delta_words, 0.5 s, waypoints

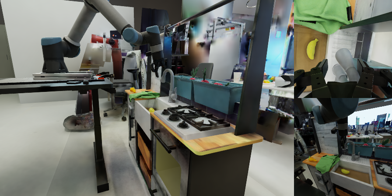R 97 80 1072, 22 96 17, 86 -27 44, 54. Camera 262, 0 23 97, 100 0 0

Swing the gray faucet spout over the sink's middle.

R left 32 up 4 near 28 tipnear 5 cw 1 tipleft 1 open 1
